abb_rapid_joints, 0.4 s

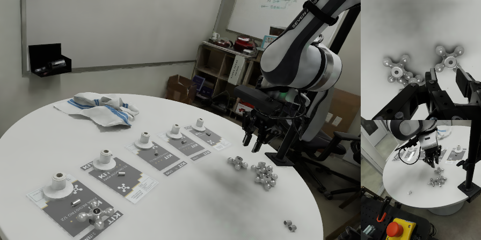R joints -14 40 -10 -122 20 160 72, 495 -239 85, 0 2 -100, 93 -37 0, 33. Camera 380 460 403, 43 -81 -41, -80 -55 25
MoveAbsJ [-14.2,40.0,-9.7,-121.6,20.0,159.9,71.7], vmax, fine, tool0;
g_MoveTo 33.3;

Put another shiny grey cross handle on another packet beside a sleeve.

MoveAbsJ [-13.7,42.4,-10.1,-118.5,20.3,160.2,72.0], vmax, fine, tool0;
g_MoveTo 33.7;
